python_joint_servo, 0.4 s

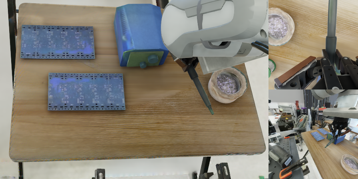R joints -11 32 5 -116 -10 149 -18, 596 -63 131, -1 -3 -100, -33 95 -3, 17. Camera 151 217 859, 45 -17 -87, -6 -98 17
arm.servo_j([-0.197, 0.563, 0.091, -2.019, -0.169, 2.597, -0.313])
arm.gripper.move(0.017)

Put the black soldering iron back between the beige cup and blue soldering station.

arm.servo_j([-0.227, 0.786, 0.059, -1.731, -0.086, 2.528, -0.198])
arm.gripper.move(0.000)
